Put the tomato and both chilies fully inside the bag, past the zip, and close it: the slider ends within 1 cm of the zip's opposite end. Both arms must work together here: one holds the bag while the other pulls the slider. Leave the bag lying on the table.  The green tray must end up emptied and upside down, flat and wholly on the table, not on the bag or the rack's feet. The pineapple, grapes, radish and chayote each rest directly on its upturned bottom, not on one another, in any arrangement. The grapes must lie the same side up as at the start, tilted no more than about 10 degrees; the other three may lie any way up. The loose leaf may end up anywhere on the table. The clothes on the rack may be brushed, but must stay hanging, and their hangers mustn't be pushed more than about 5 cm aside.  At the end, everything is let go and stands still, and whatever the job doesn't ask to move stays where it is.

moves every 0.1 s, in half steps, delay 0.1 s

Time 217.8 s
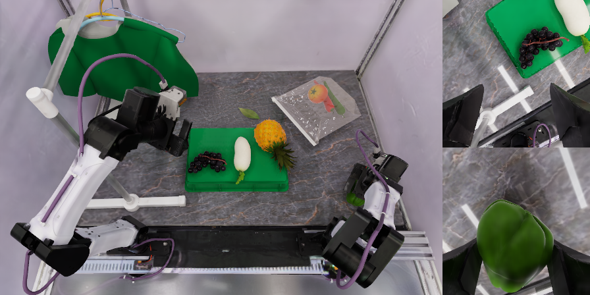C560 R609727339522587544589500454071 L460664356536573558586498448084

R502498501501500498460
R501456498500494500490
R498414499500490500490
R497376498500486500490
R489368492498482503490
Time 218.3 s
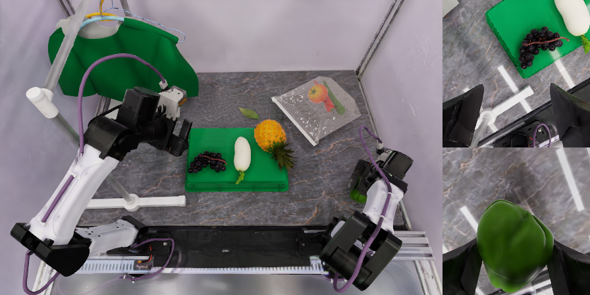C560 R612714342526584548590498456071 L460664356536573558586498448084

R474382478490478510490
R467394471484478515490
R464396471484476515490
R464396474484476515490
R452408480485474517490
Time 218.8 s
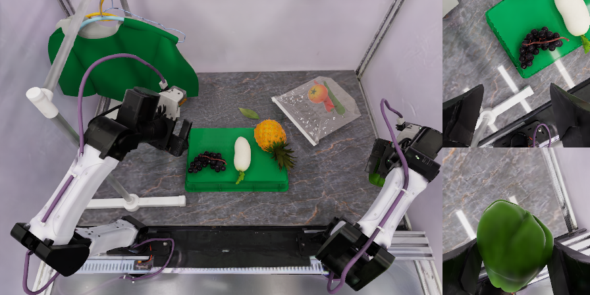C560 R613685342524582552594495465071 L460664356536573558586498448084

R441420487485474517490
R398462505485466517490
R358494523487456515490
R330522537486454512490
R333528540489462509490
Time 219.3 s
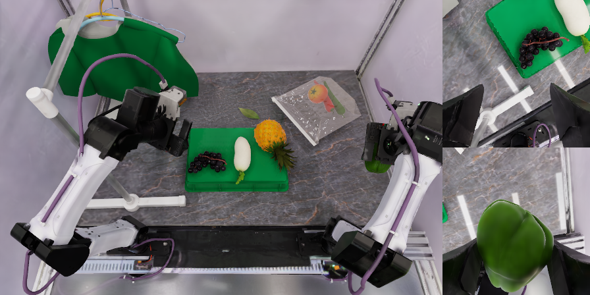C560 R595673347506584554600498493071 L460664356536573558586498448084

R345532543488472506490
R354536552490476503490
R358538563492478501490
R357536572496478499490
R355524578500476500490
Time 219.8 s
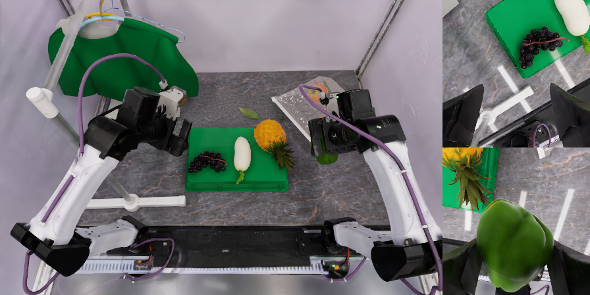C560 R562678356488588546597500525071 L460664356536573558586498448084

R351512580506474502490
R347502582509470504490
R344506579508468503490
R340512577506464502490
R338514573504462501490
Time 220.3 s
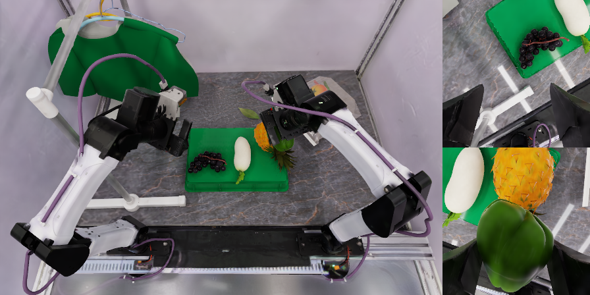C560 R531681370476587542588501547071 L460664356536573558586498448084

R338512570504458501490
R339512566504454501490
R338514563503452500490
R339518556500450500490
R369536538497456498490
